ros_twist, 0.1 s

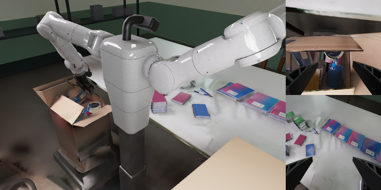R 459 -369 449, 50 31 -81, 52 -85 0, 89. L 59 575 17, 24 3 -97, 12 -99 0, 90. Camera -534 -645 779, 58 63 -52, 74 -68 0

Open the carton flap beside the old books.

right_twist: {linear: {x: 0.000, y: 0.000, z: 0.000}, angular: {x: 0.00, y: 0.00, z: 0.00}}
right_gripper: {position: 0.090}
left_twist: {linear: {x: 0.015, y: 0.000, z: -0.044}, angular: {x: 0.00, y: 0.00, z: 0.00}}
left_gripper: {position: 0.090}
